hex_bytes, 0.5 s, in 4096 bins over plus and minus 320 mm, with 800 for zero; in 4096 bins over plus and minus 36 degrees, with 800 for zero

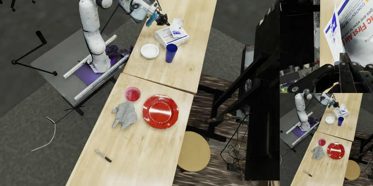R 240 1055 1180, 84 50 -23, -48 87 13, 1. Camera 1190, 0 89 45, 100 0 0

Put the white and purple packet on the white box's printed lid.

7FE8248088008008008CC
